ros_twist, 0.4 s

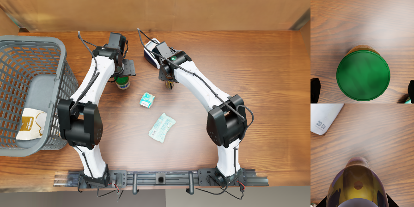R 432 -49 113, 34 -9 -94, -21 -98 2, 38. L 446 181 118, 27 5 -96, 17 -99 0, 89. Camera 29 34 896, 33 -1 -95, -2 -100 0

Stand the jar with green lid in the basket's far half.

right_twist: {linear: {x: -0.004, y: -0.011, z: 0.132}, angular: {x: 0.00, y: 0.01, z: 0.00}}
right_gripper: {position: 0.031}
left_twist: {linear: {x: 0.004, y: -0.001, z: -0.094}, angular: {x: 0.00, y: 0.00, z: 0.00}}
left_gripper: {position: 0.088}
